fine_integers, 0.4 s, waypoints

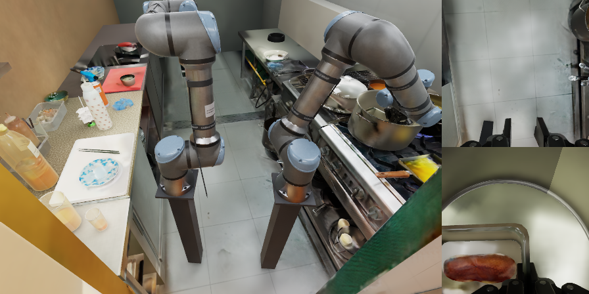R 360 -783 95, 25 -21 -95, -86 -50 -11, 8. L 591 217 310, 2 -11 -99, 18 -98 11, 29. Camera -593 0 800, 72 7 -69, 7 -100 -2
36018,-78308,9464,26303,-15338,4988,823,59086,21684,30992,30172,2697,156,2940

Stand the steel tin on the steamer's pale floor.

35918,-78204,8651,26323,-15373,4939,17,59092,21684,30995,30170,2715,161,2988
